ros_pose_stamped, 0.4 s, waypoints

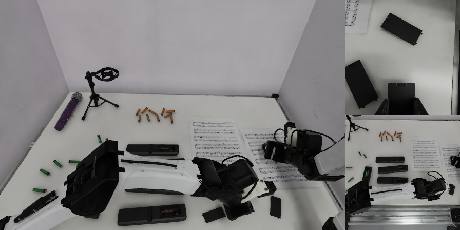R 378 -401 32, 81 5 -58, 5 99 16, 94. L 139 -217 40, 12 -58 -80, -99 -16 -3, 30. Camera -176 7 670, 76 0 -65, 1 -100 2
right_pose: {position: {x: 0.3783, y: -0.4008, z: 0.0317}, orientation: {x: 0.059, y: 0.887, z: 0.058, w: 0.455}}
right_gripper: {position: 0.0936}
left_pose: {position: {x: 0.1390, y: -0.2172, z: 0.0404}, orientation: {x: 0.721, y: -0.618, z: 0.247, w: 0.192}}
left_gripper: {position: 0.0304}

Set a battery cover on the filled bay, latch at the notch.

right_pose: {position: {x: 0.3783, y: -0.4008, z: 0.0318}, orientation: {x: 0.059, y: 0.886, z: 0.058, w: 0.455}}
left_pose: {position: {x: 0.1587, y: -0.1715, z: 0.0962}, orientation: {x: 0.763, y: -0.540, z: 0.291, w: 0.202}}
left_gripper: {position: 0.0254}
